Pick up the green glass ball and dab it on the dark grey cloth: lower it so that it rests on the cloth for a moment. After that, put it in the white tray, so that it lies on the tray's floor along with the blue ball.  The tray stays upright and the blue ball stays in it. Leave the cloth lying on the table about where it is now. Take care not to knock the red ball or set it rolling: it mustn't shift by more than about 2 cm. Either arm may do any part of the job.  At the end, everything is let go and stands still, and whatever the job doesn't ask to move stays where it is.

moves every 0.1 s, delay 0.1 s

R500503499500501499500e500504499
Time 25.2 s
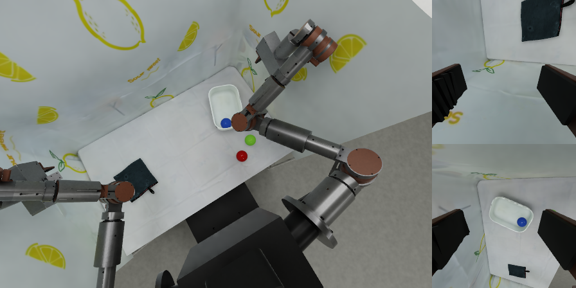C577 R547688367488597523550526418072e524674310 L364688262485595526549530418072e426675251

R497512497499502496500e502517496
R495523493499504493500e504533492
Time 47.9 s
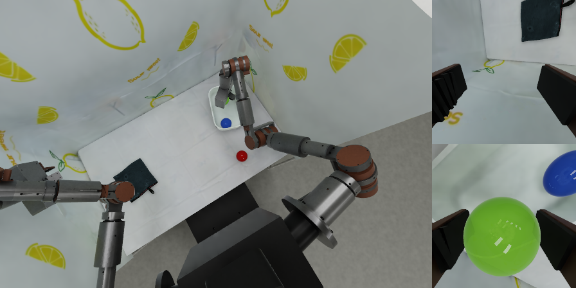C577 R512755365503600501466502406061e541716303 L364688262485595526549530418072e426675251

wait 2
R500506499
R501512499
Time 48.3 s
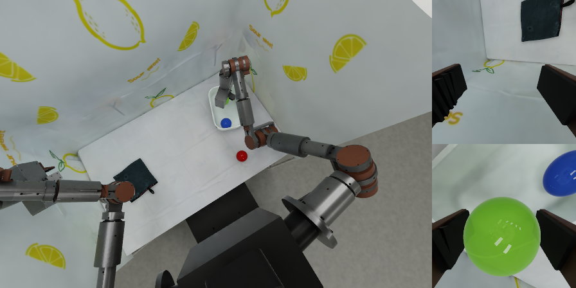C577 R512755365503600501466502406061e541716303 L364688262485595526549530418072e426675251

R501509499500499500500
R501509499e511509503
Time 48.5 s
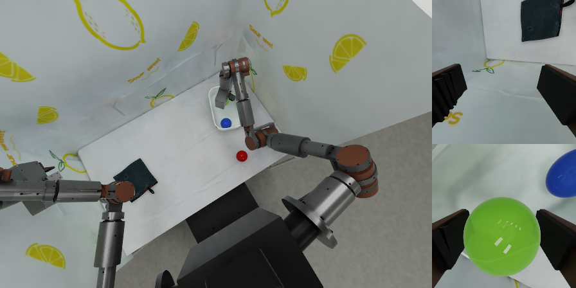C577 R512758365503600501466502406061e542717303 L364688262485595526549530418072e426675251

R501513500e513511504
R502510501
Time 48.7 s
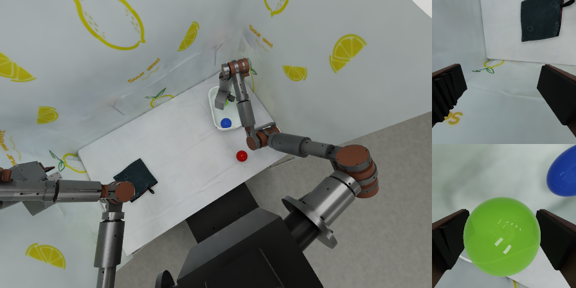C577 R511759365502600501467502406061e543718303 L364688262485595526549530418072e426675251

R501509500
R500512500
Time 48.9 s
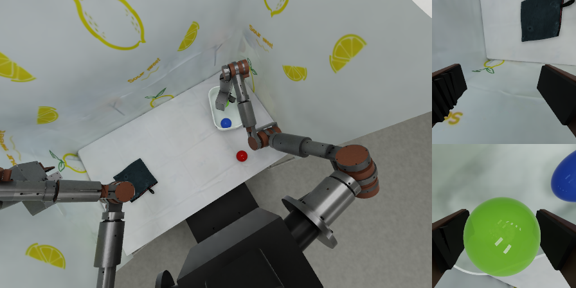C577 R512762365503600501467502406061e545720303 L364688262485595526549530418072e426675251

R501510499e510508502
R501510499501500500500e511509503
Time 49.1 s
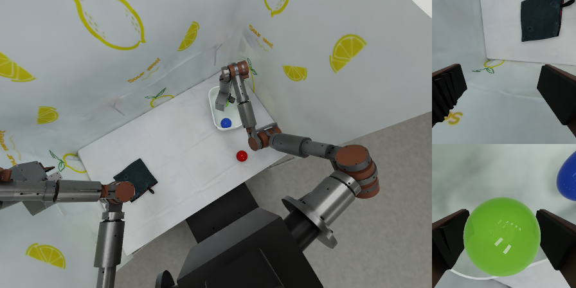C577 R512765365503600501467502406061e546721303 L364688262485595526549530418072e426675251

R502513501
R501509500
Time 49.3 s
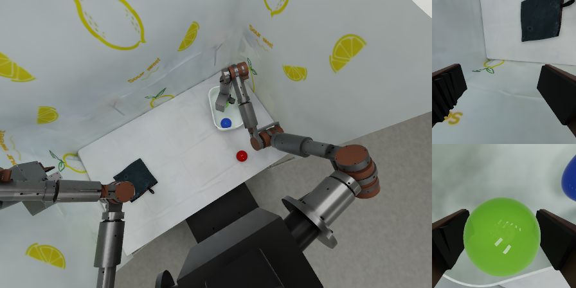C577 R512767365503600502467503406061e549723303 L364688262485595526549530418072e426675251

R500509500
R500512500
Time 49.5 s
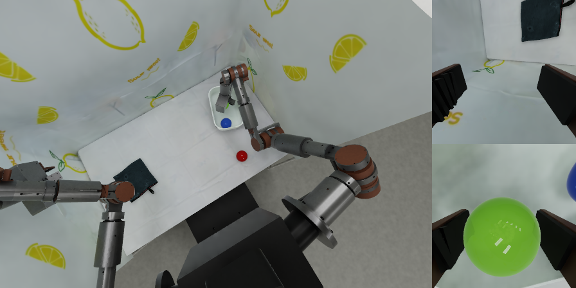C577 R513769365503600502467503406061e549724303 L364688262485595526549530418072e426675251

R500509500e508505503
R500506499e508504504
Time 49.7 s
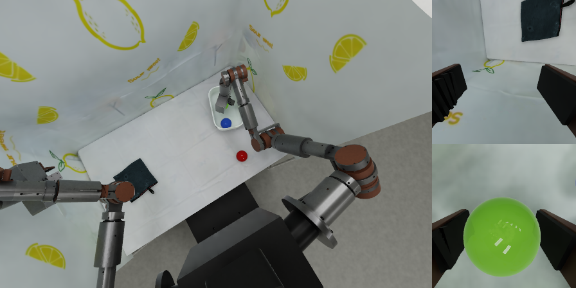C577 R512771365503600502467503405061e549724303 L364688262485595526549530418072e426675251

R502505501
R501505500
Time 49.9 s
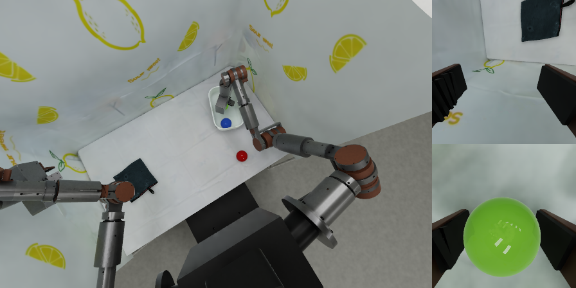C577 R512773365503600502467503406061e551725303 L364688262485595526549530418072e426675251

R500504500
R500501500500500500514
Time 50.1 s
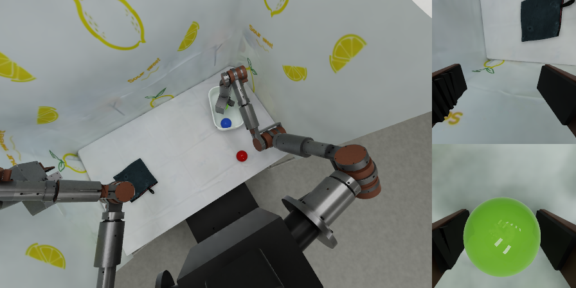C577 R512773365502600502467503406061e551725303 L364688262485595526549530418072e426675251

R500500500500500500512
hold
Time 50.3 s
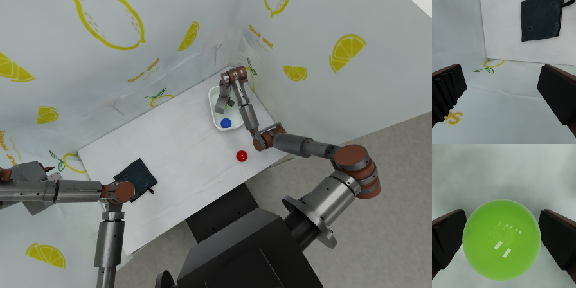C577 R512773365502600502467503405071e551725303 L364688262485595526549530418072e426675251

hold
hold
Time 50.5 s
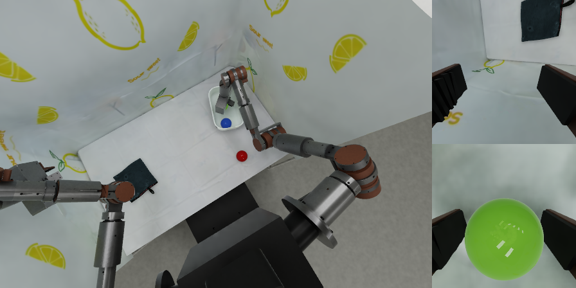C577 R512773365502600502467503405072e552725303 L364688262485595526549530418072e426675251

hold
R500493500
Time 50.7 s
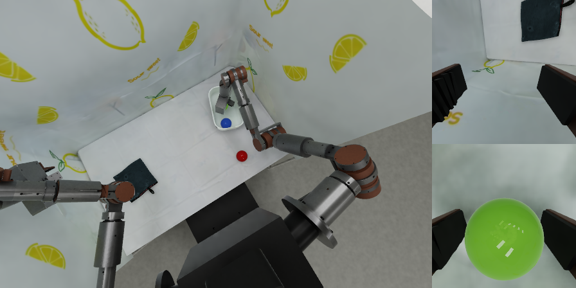C577 R512773365502600502467503405072e551725303 L364688262485595526549530418072e426675251

R500487500
R500480501
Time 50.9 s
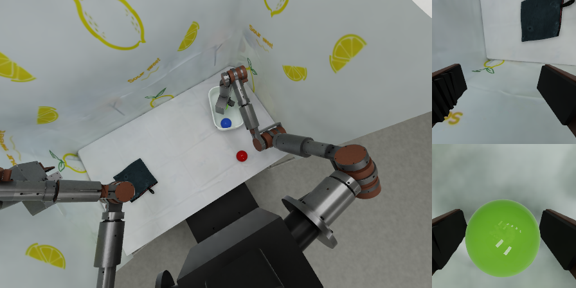C577 R512773365502600502467502406072e551725303 L364688262485595526549530418072e426675251

R500475500e500494510
R499467500e498491512
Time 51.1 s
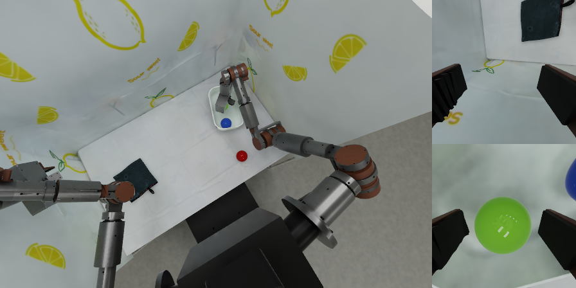C577 R512767365502600502467502406072e551724305 L364688262485595526549530418072e426675251

R499460501
R498461502
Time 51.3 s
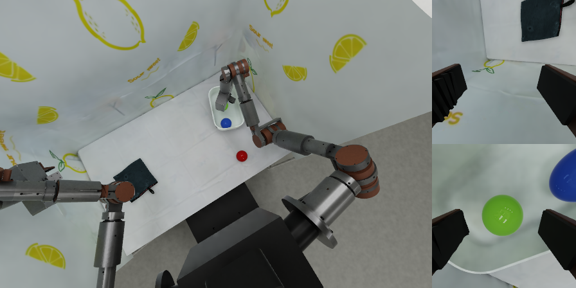C577 R512760364502600501467502406072e550722307 L364688262485595526549530418072e426675251

R499465501
R499481501
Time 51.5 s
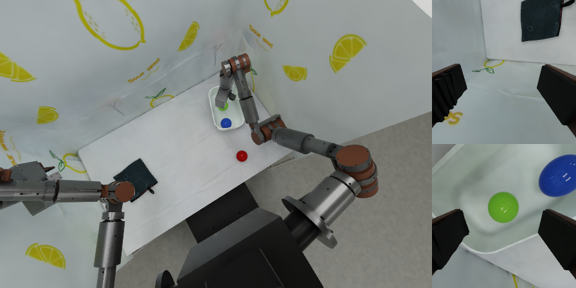C577 R512751364502600501467502406072e548719310 L364688262485595526549530418072e426675251

R499496502
hold
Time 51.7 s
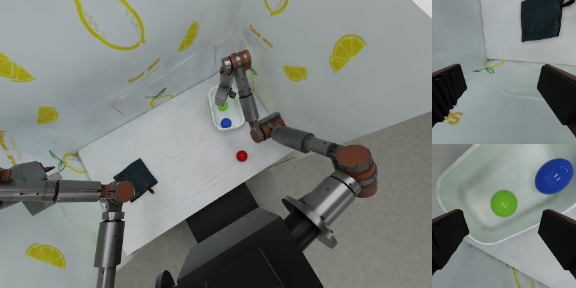C577 R511748365502600502467503406072e548717311 L364688262485595526549530418072e426675251

hold
hold
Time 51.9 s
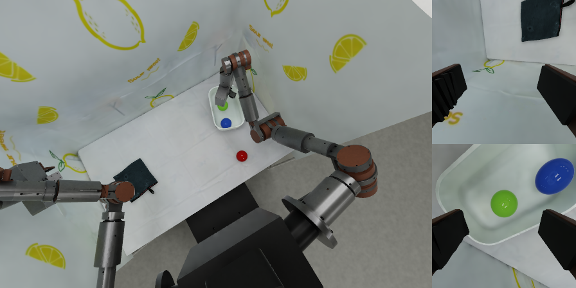C577 R511748365502600502467503406072e548717311 L364688262485595526549530418072e426675251

hold
hold
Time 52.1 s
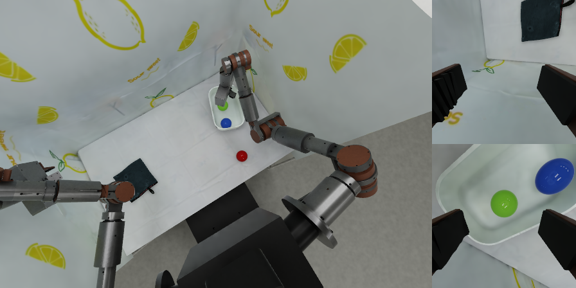C577 R511748365502600502467503406072e548717311 L364688262485595526549530418072e426675251

hold
hold
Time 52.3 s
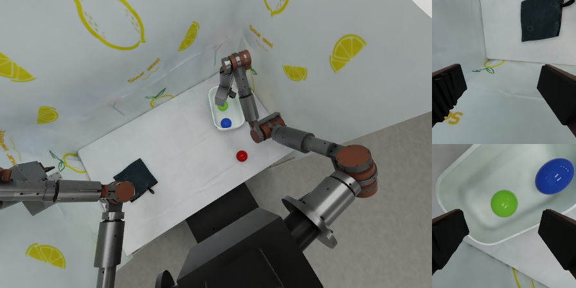C577 R511748365502600502467503406072e548717311 L364688262485595526549530418072e426675251

hold
hold
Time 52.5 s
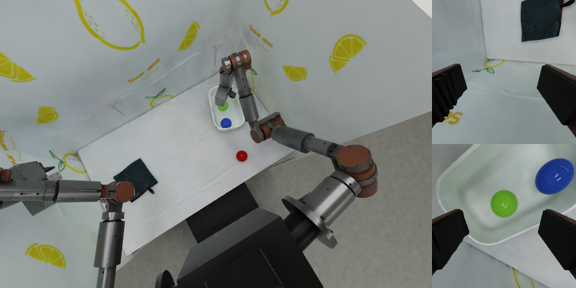C577 R511748365502600502467503406072e548717311 L364688262485595526549530418072e426675251

hold
hold
